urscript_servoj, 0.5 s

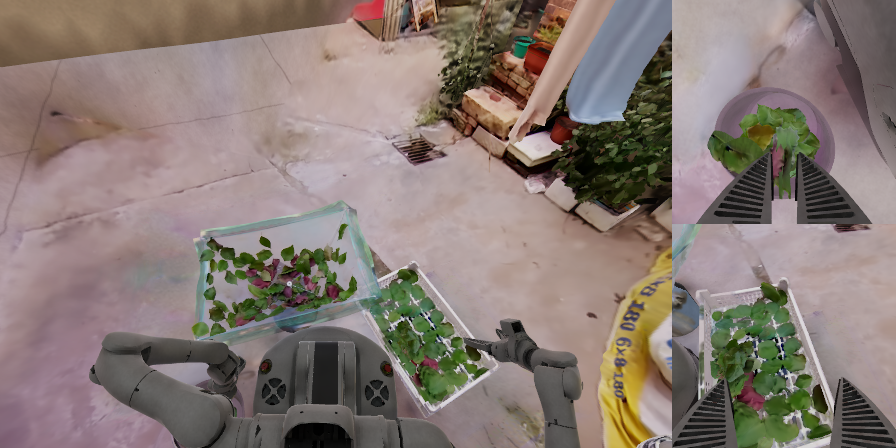R joints -123 -51 69 -119 27 -63 57, 344 -560 584, 56 14 -82, 24 -97 0, 119. L joints -33 70 160 -124 -108 40 44, 198 397 324, -8 24 -97, -51 -84 -17, 27. Camera -68 -20 1695, 64 -1 -77, 0 -100 1
servoj([-2.1408, -0.8858, 1.2007, -2.0717, 0.4791, -1.1014, 1.0001]) # right
rq_move(3) # right
servoj([-0.5750, 1.2234, 2.7998, -2.1697, -1.8798, 0.7021, 0.7739]) # left
rq_move(198) # left

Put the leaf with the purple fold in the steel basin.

servoj([-0.1315, 1.1364, 2.6843, -1.9630, -1.7151, 0.4193, 0.7619]) # left
rq_move(202) # left
